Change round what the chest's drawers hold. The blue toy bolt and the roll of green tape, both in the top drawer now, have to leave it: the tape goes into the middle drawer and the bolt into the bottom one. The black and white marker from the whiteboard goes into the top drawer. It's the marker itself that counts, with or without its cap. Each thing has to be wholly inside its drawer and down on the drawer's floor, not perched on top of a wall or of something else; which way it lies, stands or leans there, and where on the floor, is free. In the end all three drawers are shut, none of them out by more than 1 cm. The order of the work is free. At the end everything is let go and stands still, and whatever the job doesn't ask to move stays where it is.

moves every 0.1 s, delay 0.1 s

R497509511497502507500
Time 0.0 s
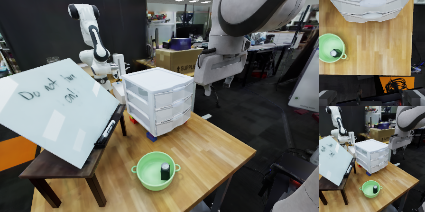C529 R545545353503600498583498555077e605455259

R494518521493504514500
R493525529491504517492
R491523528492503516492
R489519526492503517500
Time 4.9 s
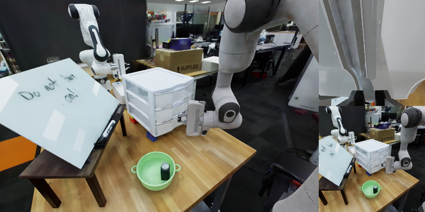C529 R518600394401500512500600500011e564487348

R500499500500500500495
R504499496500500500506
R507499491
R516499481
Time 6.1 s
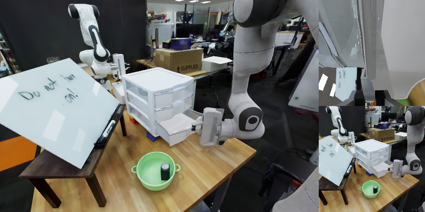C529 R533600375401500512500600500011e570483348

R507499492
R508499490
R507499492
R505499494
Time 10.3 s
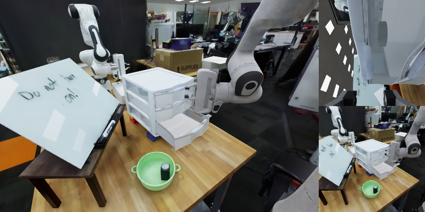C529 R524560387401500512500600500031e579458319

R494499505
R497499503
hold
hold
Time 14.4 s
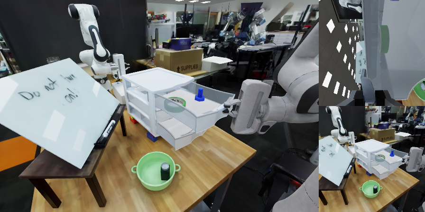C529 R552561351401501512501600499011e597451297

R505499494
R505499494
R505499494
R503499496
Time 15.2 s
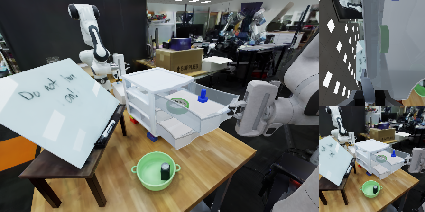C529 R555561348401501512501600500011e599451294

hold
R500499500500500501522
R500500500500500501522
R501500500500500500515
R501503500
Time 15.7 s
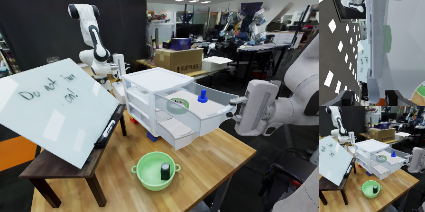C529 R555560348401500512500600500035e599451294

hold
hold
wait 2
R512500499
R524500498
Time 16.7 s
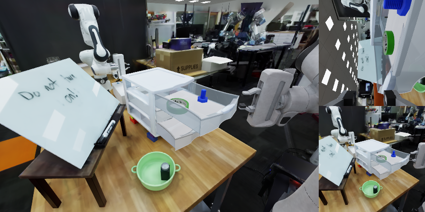C529 R566550351401506509506600501031e602451279

R498477510499491482500
R496481513501492483500
R491489512502492483500
R488495512503492483500
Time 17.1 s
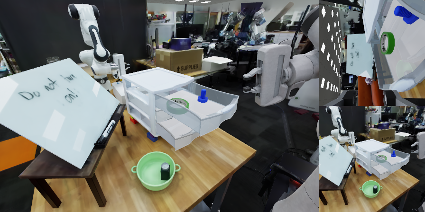C529 R566540355405530498530595504031e601454260

R483502513504493483500
R483505513505493483500
R482508512505493483500
R480509513505493483500
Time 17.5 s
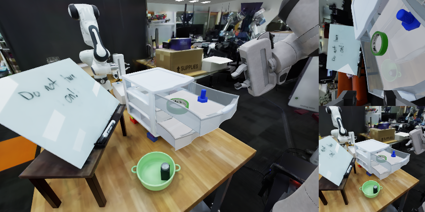C529 R559541360416553490551585514031e600454261

R479511514506493484500
R480512513506493483500
R481511513506493483500
R481510513506493483500
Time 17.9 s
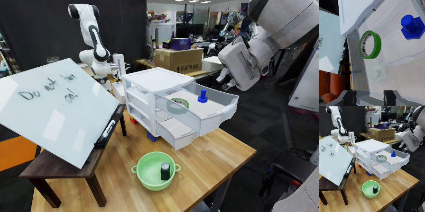C529 R551545365432572487568568528031e597452267

R480510514506493484500
R480511514506493484500
R480510514506494483500
R481510513506494483500
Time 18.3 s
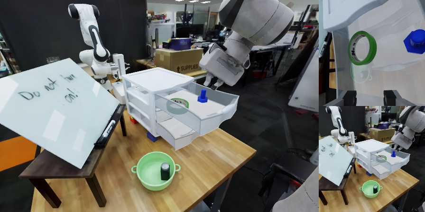C529 R543550371453587488578548541031e592451274

R480510513506493483500
R480510514506493484500
R482509514506494485500
R485508512505495487500
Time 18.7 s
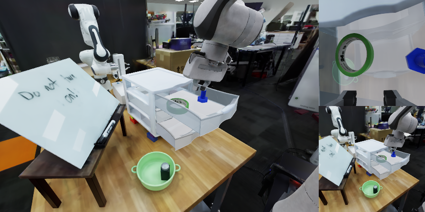C529 R535554376476597492581525553031e586450281

R489506510505496489500
R493503506503498494500
R494502504502499496500
R495502505502499495500
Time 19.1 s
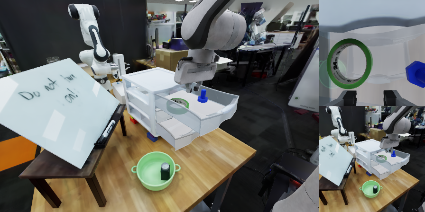C529 R531557379489599496581512558031e583450287

R493503506502498494500
R493503505502498495500
R495502504502499496500
R495501504502499496500
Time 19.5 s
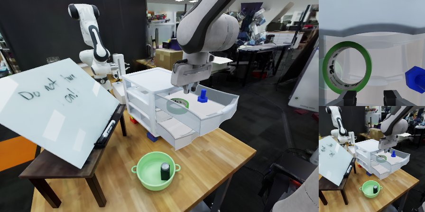C529 R528558381496600498579505561031e581450290

R494502505502498496500
R496501504501499497500
R498500502
hold
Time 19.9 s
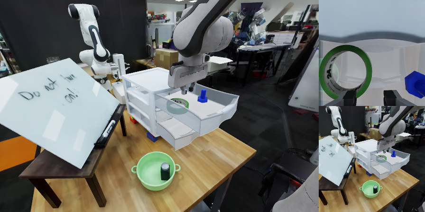C529 R526559382500600499578500562031e580451293

hold
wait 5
R495513505
R491527510
R491525510
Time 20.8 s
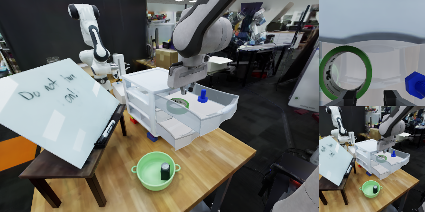C529 R526561383501600500578500562031e580451294

R496517506
R500510501
R500513499
R499512500
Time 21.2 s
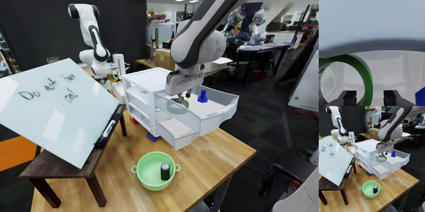C529 R524569384501600499578500562031e578452302

R499504501501500501468
R500501501501500501468
R500501500500500500483
R500501500500500500489
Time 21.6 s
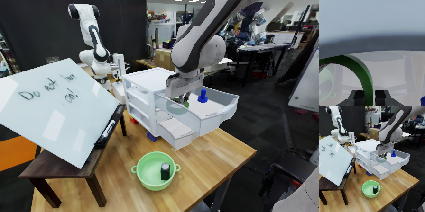C529 R524571385500600500578500562012e578453303

R500501500500500500489
R500501500500500500488
R506486499
R512471499
R511451498
R505445497
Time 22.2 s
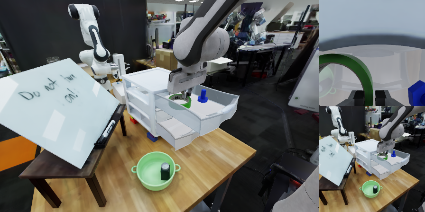C529 R527563385500600501579499562012e579451297

R500444498
R500445500
R500468500
R499491499
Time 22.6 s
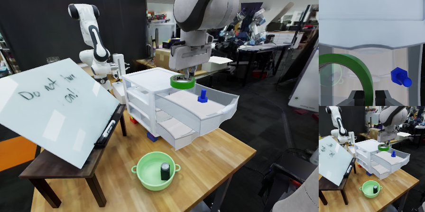C529 R528541384500600501579499562012e583450286

R499506499
R499502500
R500497500
hold
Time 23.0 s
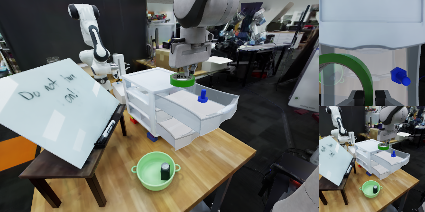C529 R528541384500600500578500562012e583450285

hold
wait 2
R493501513
R487503525
R483505534
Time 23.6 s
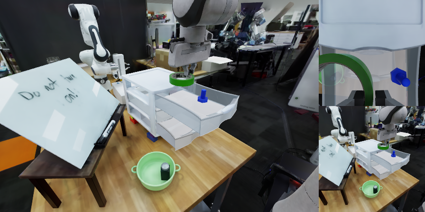C529 R526540387500600500578500562012e582450288

R484506533
R485503531
R484503531
R484504531
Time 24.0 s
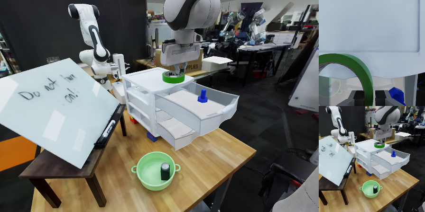C529 R520543400500600500578500562012e578452302

R483504531
R484504530
R484504530
R491502518
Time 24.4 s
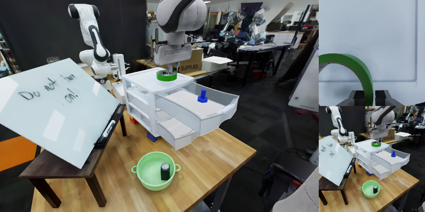C529 R513544412500600500578500562012e575457315

R492503516
R492503515
R490505519
R494505513
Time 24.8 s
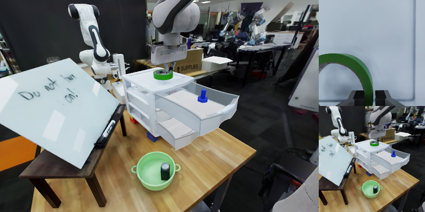C529 R510545418500600500578500562012e573460321

R497505507
R497507504
R497509505
R497508506
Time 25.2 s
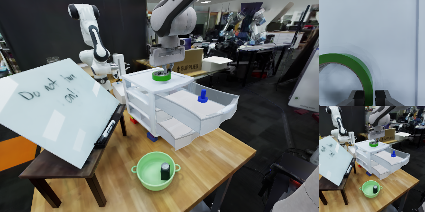C529 R508549422500600499578500562012e571463326

R498506505
R497506504
R497507504
R498505504
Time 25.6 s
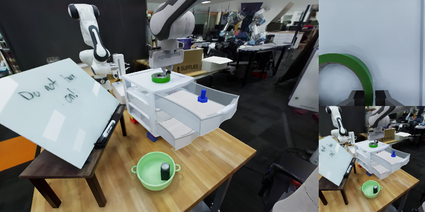C529 R507551424500600500578500562012e570465328

R499502503500501500521
R500502502500501500521
R500502501500500500520
hold
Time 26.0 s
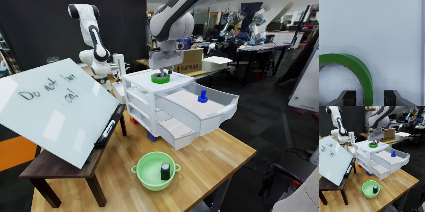C529 R507552424500600499579500562033e570465329

hold
hold
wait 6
R496478495500501500500
R492456489500502501500
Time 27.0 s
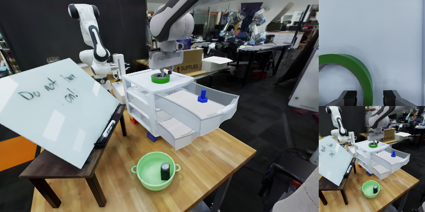C529 R506552425500600500579500562030e570465328

R486460477499504502500
R484484470498506502500
R482508469499508502500
R482504470500508503500
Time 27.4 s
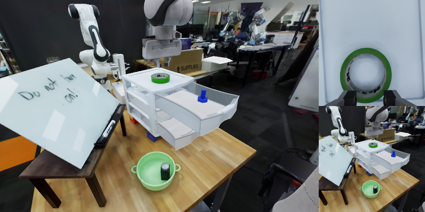C529 R501540417498600499582502557030e570461322

R484497468499507504500
R484499468499507503500
R484502469499508503500
R482502468499508503500
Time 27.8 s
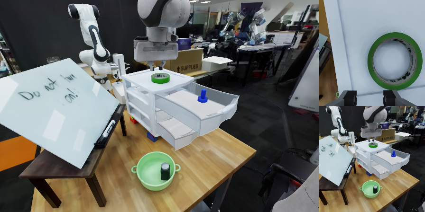C529 R493541403493600498588507546030e570458315

R483501468499508504500
R484500469499507503500
R484501468499507503500
R483500469499508503500
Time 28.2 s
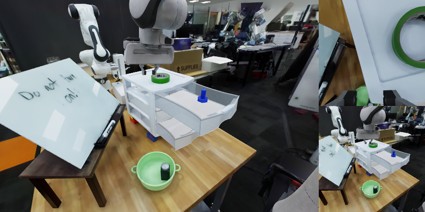C529 R485541390489599498593511536030e571456309

R483501469499508503500
R483501469499508503500
R483501469499508503505
R484501469499507503505
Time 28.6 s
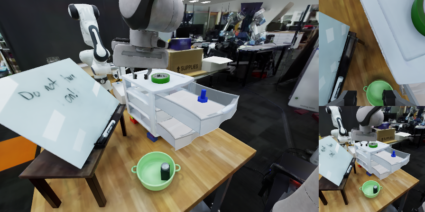C529 R477541378484599498596516525031e571454303

R484501468499507503500
R483501469500508504500
R483501469500508503500
R483501469499508503500
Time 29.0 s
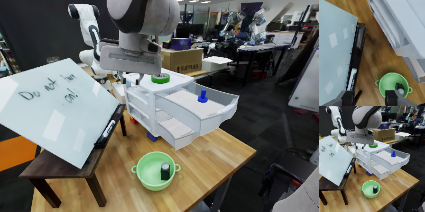C529 R470542365480598499597520514034e571453299

R484501470499507503500
R484502470499507503500
R483507470499507503500
R482511472499507503500
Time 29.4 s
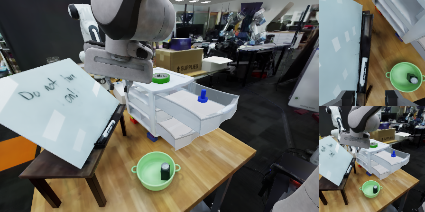C529 R462543352476597500597524503034e570453296

R484520478499506502500
R485526483500505502500
R488528492
R493525498
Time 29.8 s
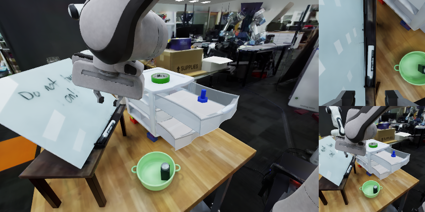C529 R455551343473596501596527496034e567454298

R496520502
R498510501
R497509499
R498509500
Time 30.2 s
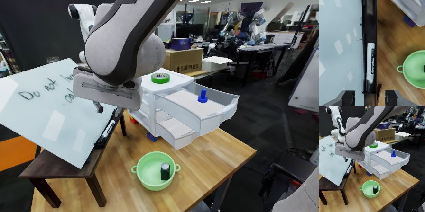C529 R454558343472596501596528495034e563456302

R498512501
R498509501
R498506500
R498506500
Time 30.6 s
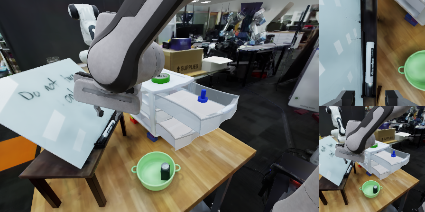C529 R453562343472596501596528495034e561457304

R498508501
R498508502
R499504501
hold
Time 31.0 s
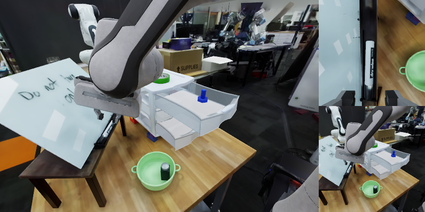C529 R452565343472596501596528495034e560458306

hold
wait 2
R498508508500502499500
R495517516500503499500
R491526517
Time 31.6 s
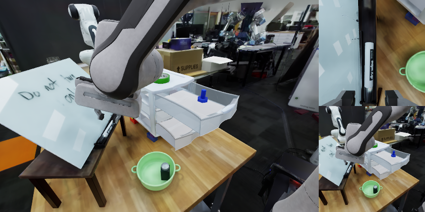C529 R452567345473596502596527494034e558459307

R490527512500501501500
R492522504
R493518501
R495512501
